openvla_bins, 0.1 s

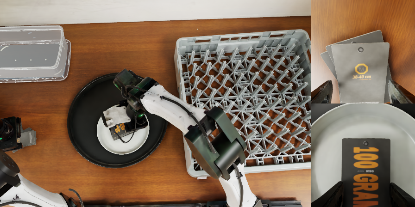R -102 73 883, -38 49 79, -39 -86 34, 48. L -478 126 906, 1 37 93, -22 -91 36, 60. Camera 900, -2 -37 -93

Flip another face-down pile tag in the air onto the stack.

128 128 128 128 128 128 122 128 128 128 128 128 128 166
